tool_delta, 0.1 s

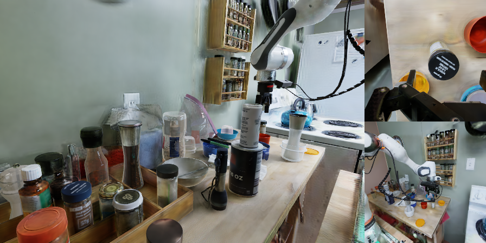R 424 172 986, 2 100 0, -70 1 -71, 87. Camera 313, 0 22 98, 100 -2 0

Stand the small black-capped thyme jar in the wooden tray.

R500499500498498498501
